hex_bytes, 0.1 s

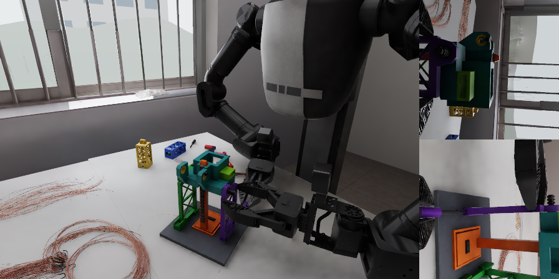R 110 450 603, -45 37 -81, -87 1 49, 13. L 51 344 498, -86 0 51, 51 -2 86, 73. Camera 479, 0 38 93, 100 -1 0

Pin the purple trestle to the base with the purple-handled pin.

80A7FA819800800800FFF8008008008008008005C1
